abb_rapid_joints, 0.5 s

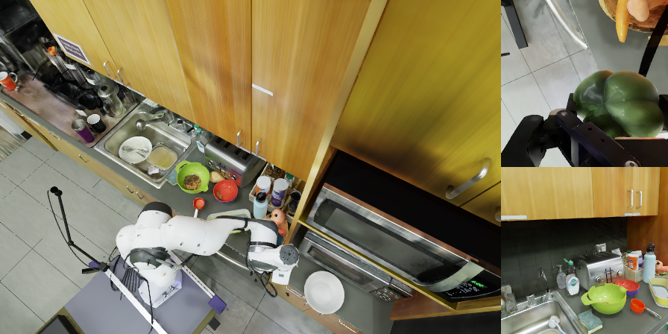R joints 6 5 -58 -122 12 122 47, 348 -408 212, 4 9 -99, 96 -29 1, 77. Camera 65 -488 1566, 38 32 -87, 63 -77 0
MoveAbsJ [5.7,5.3,-58.3,-122.2,11.8,122.1,46.8], vmax, fine, tool0;
g_MoveTo 77.3;

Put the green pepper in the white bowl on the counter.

MoveAbsJ [-23.9,38.3,-43.2,-88.9,39.3,115.8,27.9], vmax, fine, tool0;
g_MoveTo 36.8;
